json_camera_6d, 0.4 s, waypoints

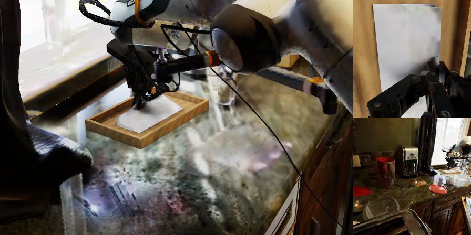R -92 -36 1415, -26 77 58, -75 -54 38, 9. Camera 612, 0 -90 -43
{"arm": {"position": [-0.092, -0.036, 1.415], "rotation": [-0.604, 0.338, -0.721, -0.754, -0.535, 0.381], "gripper": 0.009}}

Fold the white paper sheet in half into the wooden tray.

{"arm": {"position": [-0.094, -0.037, 1.418], "rotation": [-0.599, 0.350, -0.721, -0.754, -0.551, 0.359], "gripper": 0.000}}
